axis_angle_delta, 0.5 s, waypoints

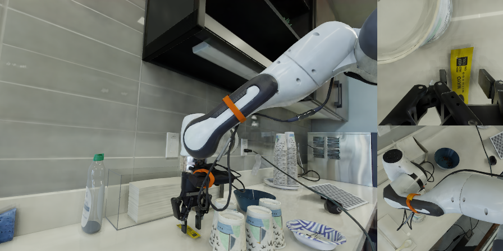R 658 124 21, -3 -1 -100, 13 99 -1, 48. Camera 232 524 283, 76 -65 8, -65 -76 6

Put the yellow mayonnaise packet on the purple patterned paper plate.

position: 0.5 0.0 -1.0; rotation: 0.34 -0.94 0.02 1.2; gripper: 4.8
